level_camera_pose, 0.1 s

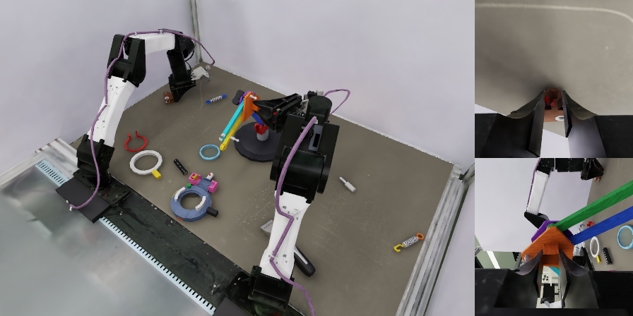R 59 549 717, -65 -1 76, 1 100 2, 21. L -247 761 1054, 10 99 1, 21 -1 -98, 24. Camera 776, 0 73 68, 100 1 0
R515637429435499576501600502021 L438690514510599501521499402024

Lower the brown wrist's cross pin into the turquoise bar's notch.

R515637429435499576501600502001 L439685513511599502520499402000
